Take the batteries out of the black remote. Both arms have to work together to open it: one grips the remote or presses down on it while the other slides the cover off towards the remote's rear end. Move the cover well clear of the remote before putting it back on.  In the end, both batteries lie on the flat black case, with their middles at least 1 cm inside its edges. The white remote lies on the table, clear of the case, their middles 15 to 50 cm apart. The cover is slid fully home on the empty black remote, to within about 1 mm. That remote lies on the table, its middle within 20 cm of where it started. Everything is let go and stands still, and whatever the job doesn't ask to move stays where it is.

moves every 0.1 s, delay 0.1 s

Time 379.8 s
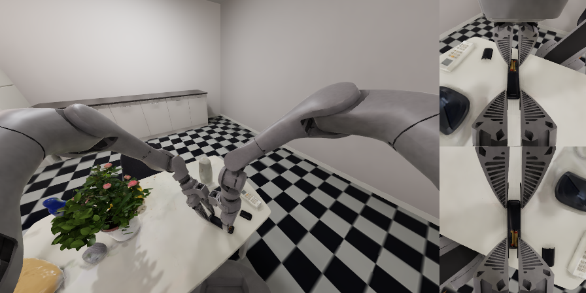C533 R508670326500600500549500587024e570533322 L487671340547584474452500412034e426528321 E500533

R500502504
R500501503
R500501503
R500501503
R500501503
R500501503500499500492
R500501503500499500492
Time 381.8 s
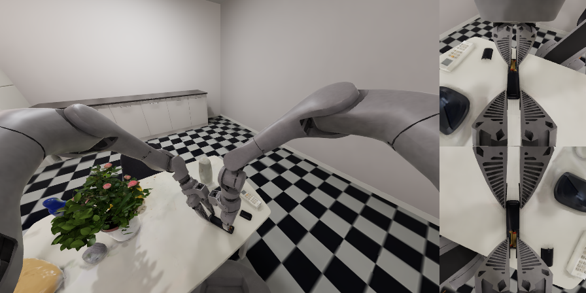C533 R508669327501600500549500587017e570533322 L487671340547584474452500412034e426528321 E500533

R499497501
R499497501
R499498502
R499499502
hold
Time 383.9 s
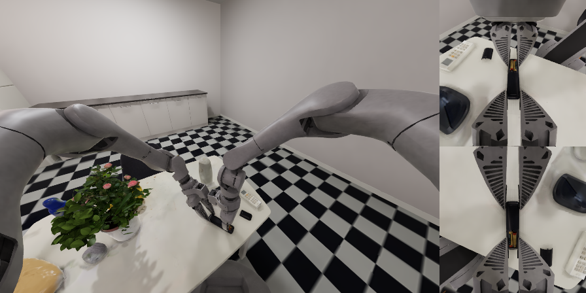C533 R508669327500600500549500587025e569533322 L487671340547584475452500412034e426528321 E500533

R501501499
R501502499
R501503499
R501503499
R501502500
hold
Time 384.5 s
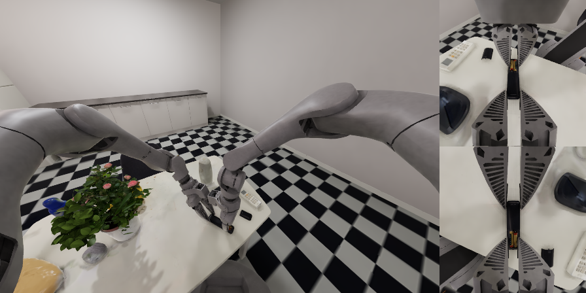C533 R508670327500600499549500587025e569533322 L487671340547584475452500412034e426528321 E500533

hold
R501501501500500500495
R500501501500500500495
R500501500500500500491
R500501499500500500491
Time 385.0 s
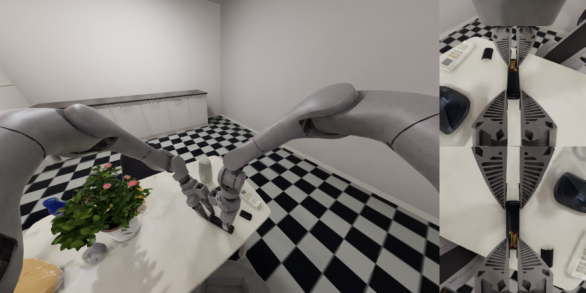C533 R508670327501600500549500587018e569533322 L487671340547584475452500412034e426528321 E500533

R500500499500500500492
R500500499500500500495
R500500499500500500495
R500500499500500500506
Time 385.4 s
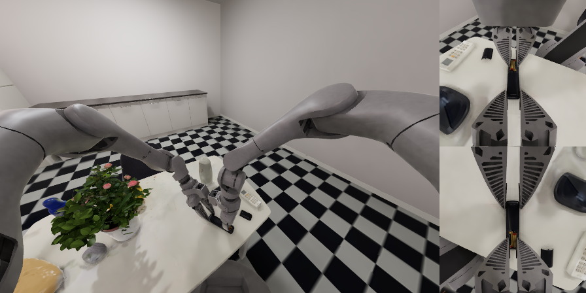C533 R508670327501600500549500587018e569533322 L487671340547584475452500412034e426528321 E500533

hold
hold
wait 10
R500494500
R500488500
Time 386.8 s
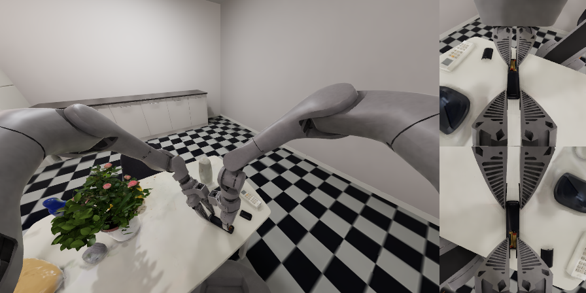C533 R508670327501600500549500587018e570533322 L487671340547584475452500412034e426528321 E500533

R500486500
R502491500
R504495499
R505497499
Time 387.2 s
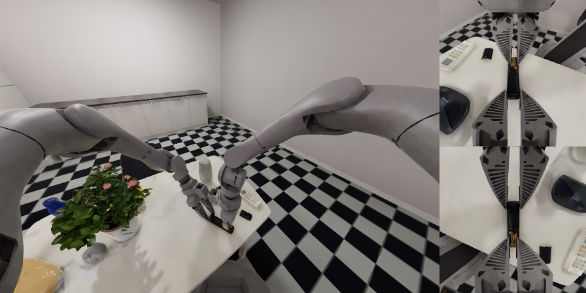C533 R509666326500600500549500587018e571531322 L487671340547584475452500412034e426528321 E500533

R505498499
R505498500
R504498501
R504499501
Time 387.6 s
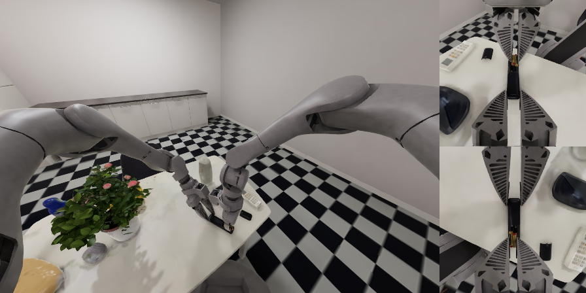C533 R510666325500600499549500587018e572530322 L487671340547584475452500412034e426528321 E500533

R503499502
R503499502
R503498502
R503499503
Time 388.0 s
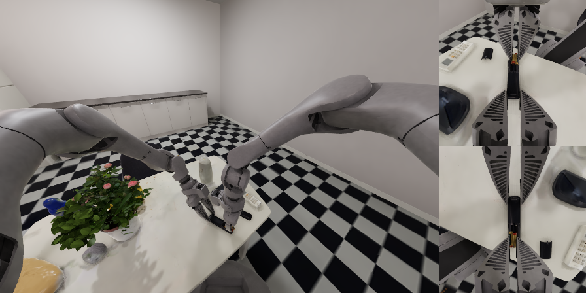C533 R511666324500600499549501587018e573530321 L487671340547584475452500412034e426528321 E500533

R502499503
R502496503
R502492503
R501493504
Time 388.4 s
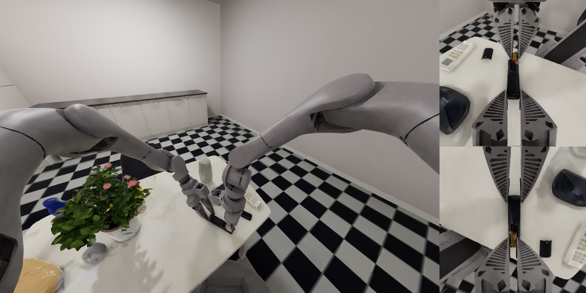C533 R512665324500600499549500587018e574529321 L487671340547584475452500412034e426528321 E500533

R500496503
R500498501
hold
hold
hold
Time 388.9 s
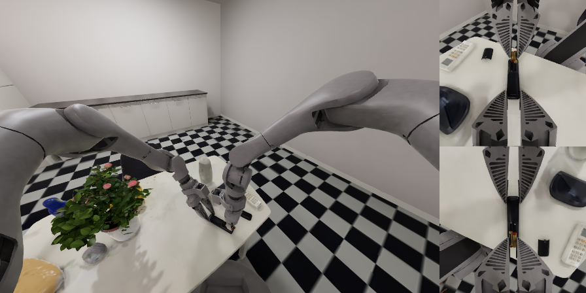C533 R512664325500600500549500587018e574528321 L487671340547584475452500412034e426528321 E500533

hold
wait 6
R503500506
R506500511
R507500516
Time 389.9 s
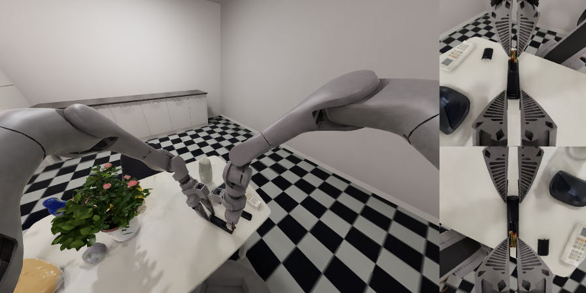C533 R513663326500600499549500587018e575528321 L487671340547584475452500412034e426528321 E500533

R506501512
R507501513500499500500
R507501515500498500500
R508501517501498500500
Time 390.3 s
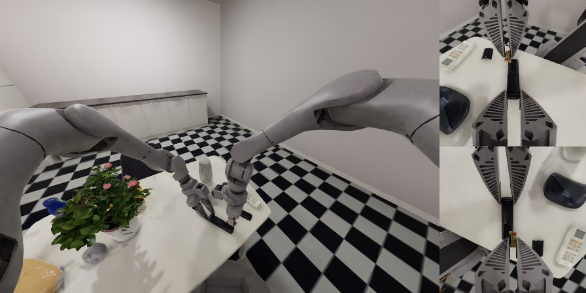C533 R515663331500600499548501588018e576528321 L487671340547584475452500412034e426528321 E500533

R508501516501498500500
R508501516500498499500
R506501511
R504502512501497500500
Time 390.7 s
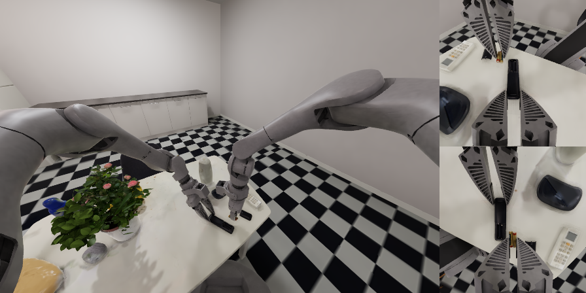C533 R517663336500600499546501589018e576528321 L487671340547584475452500412034e426528321 E500533

R504502514501495500500
R505501516500496499500
R505502516500496499500
R504502516500495500500
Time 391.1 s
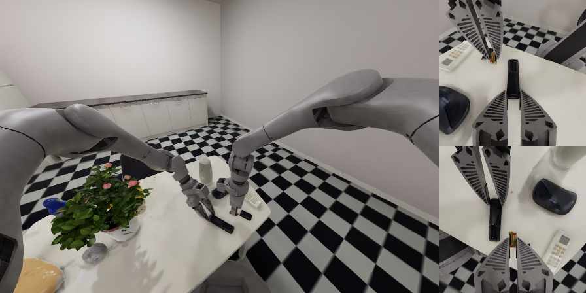C533 R518663342500600500540500592018e575528321 L487671340547584475452500412034e426528321 E500533

R503502512500495500500
R503503512500495499500
R502503513500495499500
R502503514500495499500
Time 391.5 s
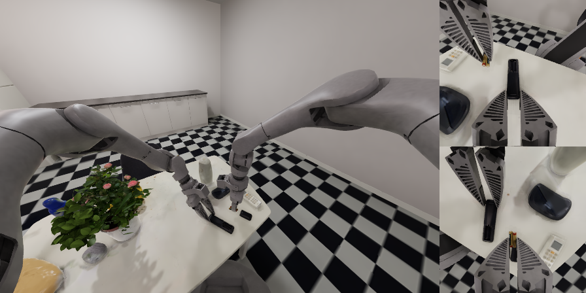C533 R518662347500600500534500594018e574528321 L487671340547584475452500412034e426528321 E500533

R502503515500494499500
R501503515500494500500
R500503515500494500500
R499503510500496500500
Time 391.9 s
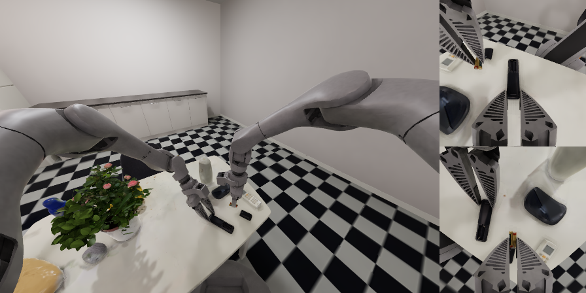C533 R518663353500600499526501597018e571528322 L487671340547584475452500412034e426528321 E500533

R497503509501496500500
R497504512501495500500
R496503515500495500500
R496503515500495500500
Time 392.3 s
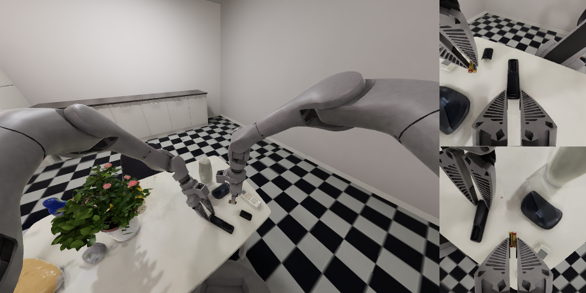C533 R517663357500600500522500598018e569528322 L487671340547584475452500412034e426528321 E500533

R495503515500494500500
R495503514500494500500
R496503511500495500500
R496504510500495500500
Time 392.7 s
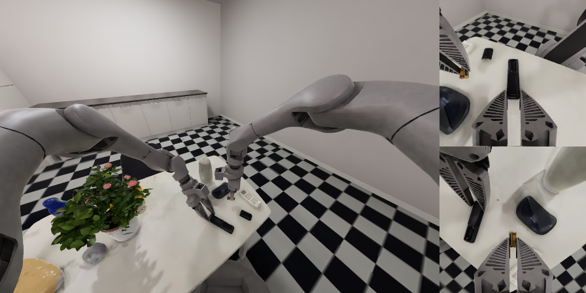C533 R516663363500600500514500599018e565529322 L487671340547584475452500412034e426528321 E500533

R494504512500494500500
R493503514500494500500
R493503513500494500500
R493504513501493500500
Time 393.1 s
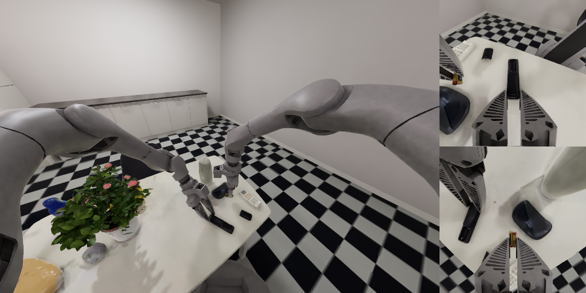C533 R513663368500600499507501600018e562531323 L487671340547584475452500412034e426528321 E500533

R493504513500493500500
R496503508500496500500
R495503508500496500500
R494503509500495500500
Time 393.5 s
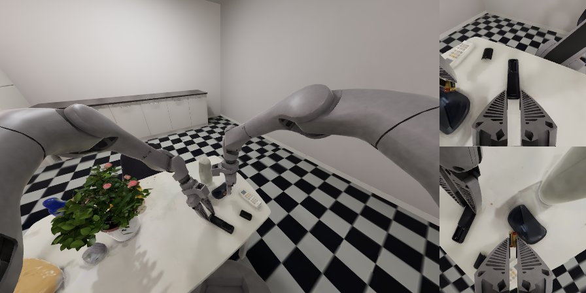C533 R511663372500600500501500600018e558533322 L487671340547584475452500412034e426528321 E500533

R494504509500495500500
R495504508500495500500
R495503507500495499500
R495503506500495499500
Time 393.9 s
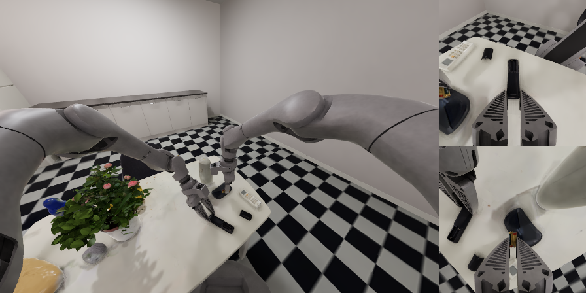C533 R509663376500600500495500600018e556536322 L487671340547584475452500412034e426528321 E500533

R496504506500496500500
R497504505500496500500
R499503504500497500500
R498503503
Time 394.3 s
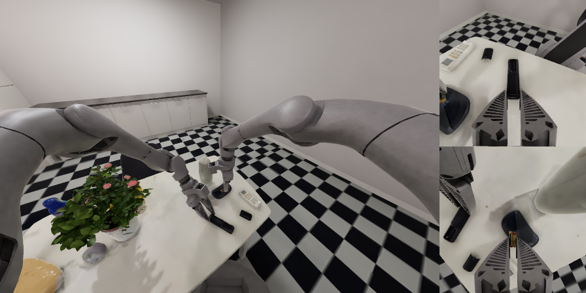C533 R507663378500600500492500600018e553538322 L487671340547584475452500412034e426528321 E500533

R499503504500497499500
R498503503500497499500
R498503502
R499503502500497500500
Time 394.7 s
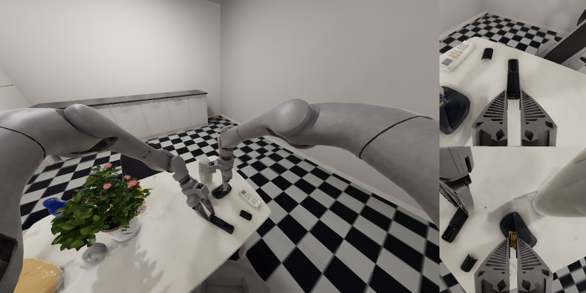C533 R506663379500600500490500600018e552539322 L487671340547584475452500412034e426528321 E500533

R500503503500497499500
R500503502
R499504501500498500500
R500503501e502509499
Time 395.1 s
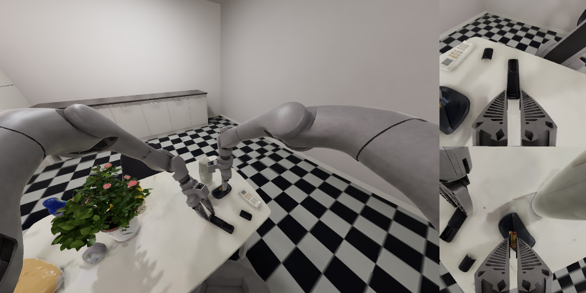C533 R505663380500600500488500599018e551541321 L487671340547584475452500412034e426528321 E500533

R501503502500498499500e501510499
R503504501
R501503501500498499500
R500503501
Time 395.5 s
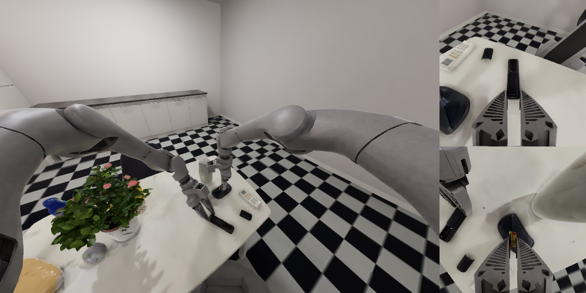C533 R505663381500600500487500599018e551543321 L487671340547584475452500412034e426528321 E500533

R499503501
R500503502
R500503502500498500500
R500503502
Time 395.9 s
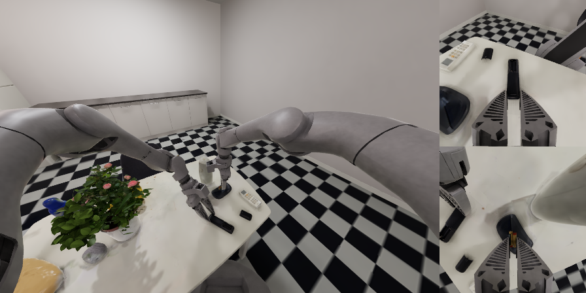C533 R504663382500600500486500599018e550544321 L487671340547584475452500412034e426528321 E500533

R501503501
R502503500
R502503499
R502503499
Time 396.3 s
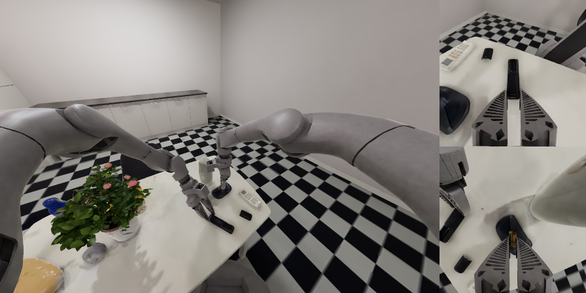C533 R504663383500600500485500599018e550545321 L487671340547584475452500412034e426528321 E500533

R502503499
R501502499
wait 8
R500503500
R500505500
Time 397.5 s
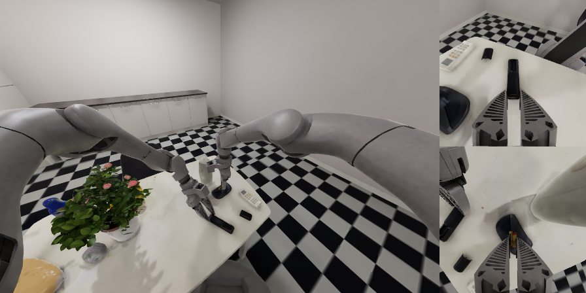C533 R504664382500600500484500599018e549545320 L487671340547584475452500412034e426528321 E500533

R500506501
R500506501
R500506501
R500505501
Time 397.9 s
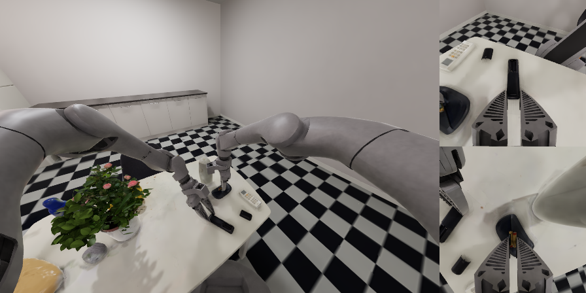C533 R504667382500600500484500599018e549547320 L487671340547584475452500412034e426528321 E500533

R500504501
R501503501500500500514
R501502501500500500509
hold
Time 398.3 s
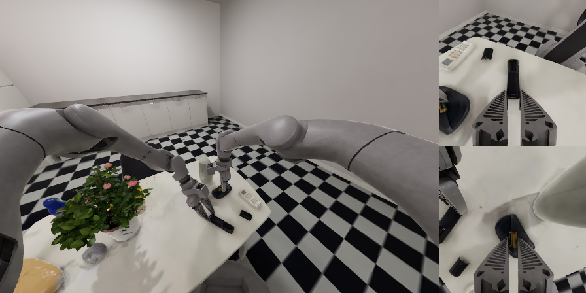C533 R504668382500600500484500599027e549549320 L487671340547584475452500412034e426528321 E500533

hold
hold
hold
R500494501
R500488501
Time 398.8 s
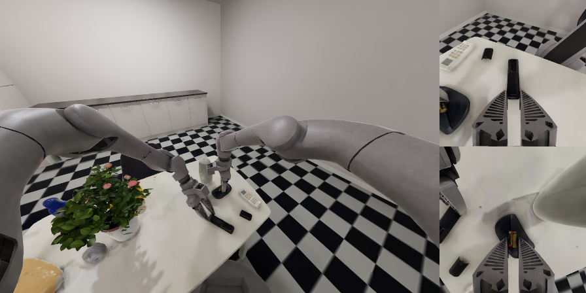C533 R504668382500600500484500599027e549548320 L487671340547584475452500412034e426528321 E500533

R500485502
R499488502500501500519
R499491501500501500519
R498494500500501501511
